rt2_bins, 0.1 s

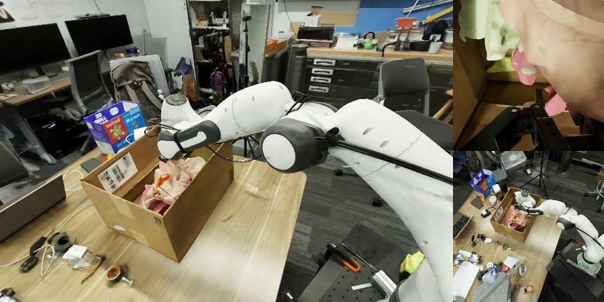R 867 120 165, 39 6 -92, -38 92 -10, 31. Camera 116 389 760, 64 -49 -60, -64 -77 -5

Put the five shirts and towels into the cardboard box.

0 128 127 129 128 128 128 165
